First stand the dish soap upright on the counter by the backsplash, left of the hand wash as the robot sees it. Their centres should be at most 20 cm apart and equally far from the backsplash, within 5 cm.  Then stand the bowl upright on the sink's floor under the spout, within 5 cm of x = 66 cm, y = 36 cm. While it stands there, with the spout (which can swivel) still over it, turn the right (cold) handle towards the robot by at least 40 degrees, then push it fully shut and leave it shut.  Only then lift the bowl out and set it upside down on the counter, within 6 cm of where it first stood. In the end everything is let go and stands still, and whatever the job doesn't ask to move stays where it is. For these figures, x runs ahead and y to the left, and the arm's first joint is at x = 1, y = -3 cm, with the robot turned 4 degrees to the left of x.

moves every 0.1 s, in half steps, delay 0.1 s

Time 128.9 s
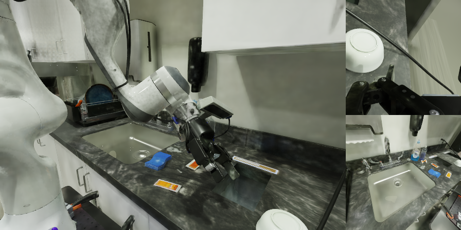C516 R535565329543553427437460433089e425448342

hold
hold
hold
hold
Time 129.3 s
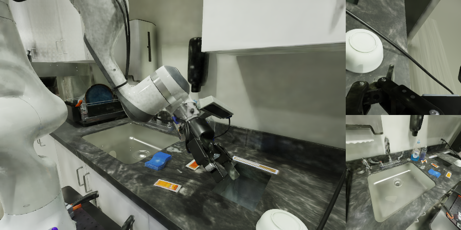C516 R534564329543553427437460433089e425448342

hold
hold
hold
hold
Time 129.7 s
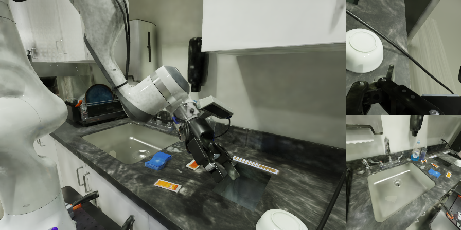C516 R534564329543554427437460433089e425448342

hold
hold
hold
hold
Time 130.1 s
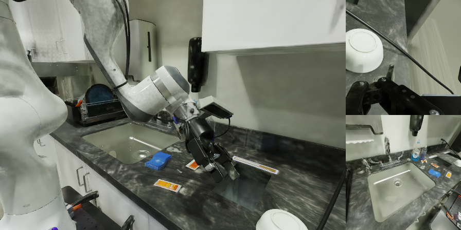C516 R534564329543554427437460433089e425448342

hold
hold
hold
hold
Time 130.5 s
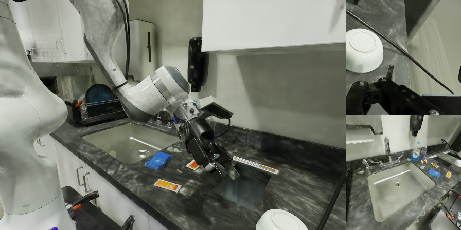C516 R534564329543554427437460433089e425448342

done
